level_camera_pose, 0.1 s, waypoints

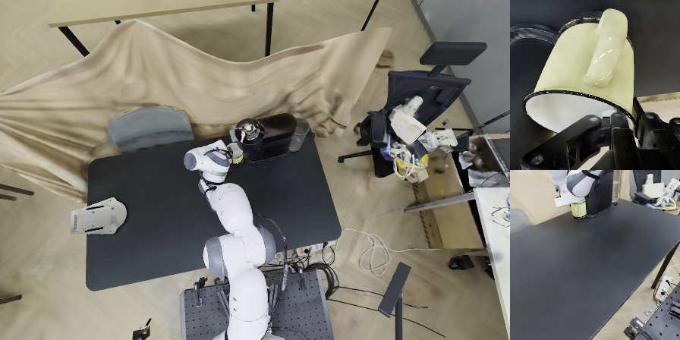R -143 1156 498, 33 80 50, -92 16 35, 11. Camera 1258, 0 95 31, 100 0 0
R464789375533580550408516535011

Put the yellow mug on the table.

R461782374533580550408516535000
